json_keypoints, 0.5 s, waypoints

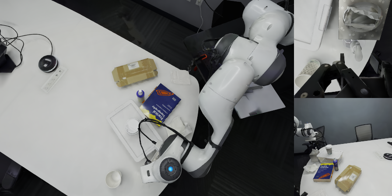R 702 390 207, 12 10 -99, -55 84 2, 54. Camera 698 256 1096, -11 -26 -96, -92 39 0
{"arm": {"points": [687.0, 377.5, 325.1, 722.2, 359.0, 206.0, 681.7, 420.7, 207.3]}}

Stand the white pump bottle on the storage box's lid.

{"arm": {"points": [687.3, 390.1, 319.2, 725.0, 370.8, 201.0, 684.3, 432.4, 201.0]}}
